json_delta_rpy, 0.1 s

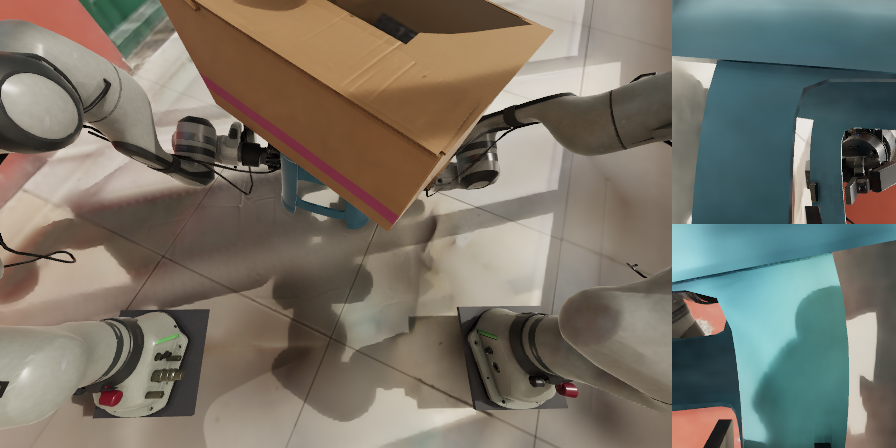R 456 -146 105, 1 98 -21, -7 -21 -97, 40. L 542 112 104, 0 -97 -22, -7 -22 97, 40. Camera 65 -1 812, 34 -2 -94, -1 -100 2

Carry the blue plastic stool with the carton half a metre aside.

{"right": {"position": {"x": -0.8, "y": -14.9, "z": -0.1}, "grip": 0.00}, "left": {"position": {"x": -0.8, "y": -15.1, "z": 0.0}, "grip": 0.00}}
